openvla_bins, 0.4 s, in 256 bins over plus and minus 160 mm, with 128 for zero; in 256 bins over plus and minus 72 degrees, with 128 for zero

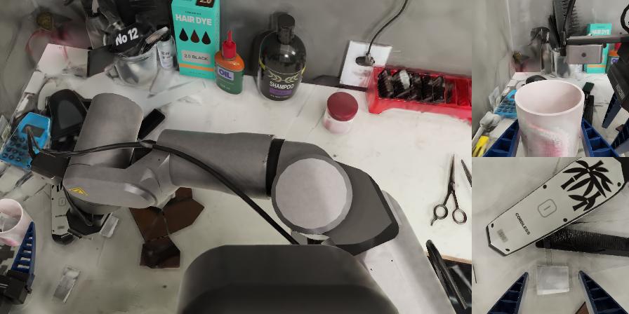R -222 99 893, -25 38 89, 40 -79 46, 51. L -329 104 798, 20 -85 49, 98 18 -9, 53. Camera 857, 1 -49 -87

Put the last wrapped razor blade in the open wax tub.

127 132 135 128 128 128 131 128 128 128 128 128 128 29
